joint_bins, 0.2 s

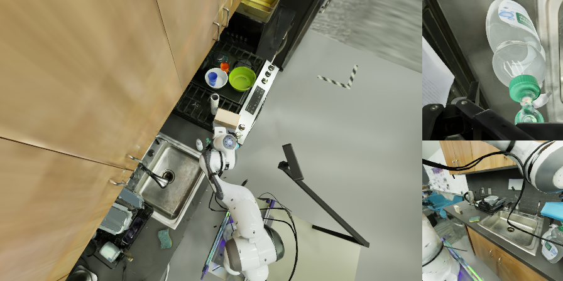R joints -8 -4 -49 -125 12 140 -42, 354 -487 348, 31 -14 -94, 40 92 0, 89. Camera 247 -208 1466, 10 -25 -96, -93 -36 0

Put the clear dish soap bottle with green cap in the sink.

128 128 128 128 128 128 128 255
